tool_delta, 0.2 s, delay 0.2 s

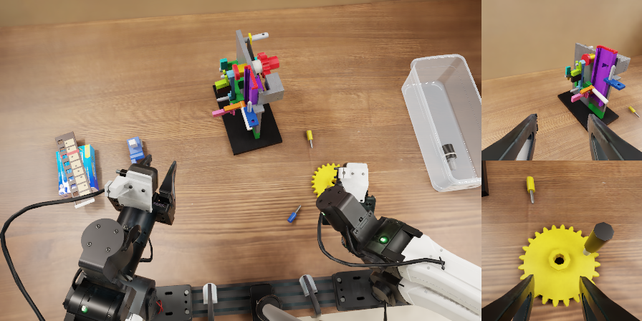R 210 832 261, 1 70 71, 100 0 -2, 39. L -144 644 248, 26 13 96, 96 0 -26, 43. Camera 891, -1 93 37, 100 1 0

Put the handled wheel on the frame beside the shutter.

R501500507501500501499 L500500500500500500501
